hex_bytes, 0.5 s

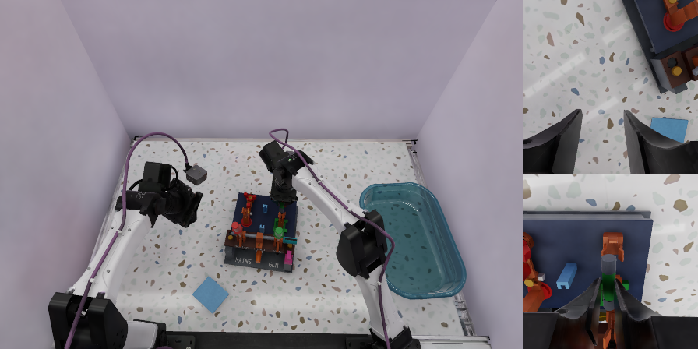R 58 882 501, 2 94 33, 99 2 -14, 13. L -217 818 426, 32 82 48, 83 0 -55, 44. Camera 996, -1 83 56, 100 1 0

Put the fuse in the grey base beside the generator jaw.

7E78118487ED80F80AFFF800800800800800800794
